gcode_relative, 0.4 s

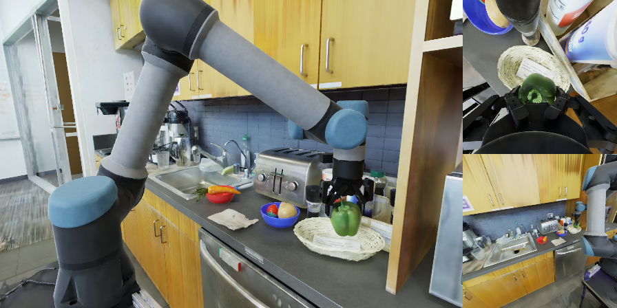R 573 -244 121, 0 0 -100, 82 -57 0, 76. Camera -55 -538 416, 61 77 -19, 78 -63 -2

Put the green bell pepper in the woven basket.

G91 G1 X13.4 Y-6.1 Z-17.9 A0.0 B0.0 C0.0 S36.4
